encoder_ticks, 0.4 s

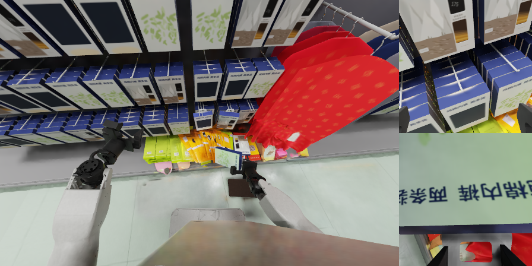R joints 22 -35 23 114 63 -34 27, 418 -219 346, 76 -3 -65, 65 -2 76, 39. L joints -28 24 21 -135 19 33 14, 463 344 656, 95 -17 -25, -21 -96 -17, 89. Torso joints -514. Base. Camera 158 57 1099, 53 0 -85, 0 -100 0
2297,1655,2315,3341,2761,1659,2351,39,1727,2325,2283,515,2261,2418,2202,89,-514,0,0,2048

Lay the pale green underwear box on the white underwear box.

2337,1694,2250,3303,2656,1695,2274,9,1727,2325,2283,515,2261,2418,2202,89,-514,0,0,2048
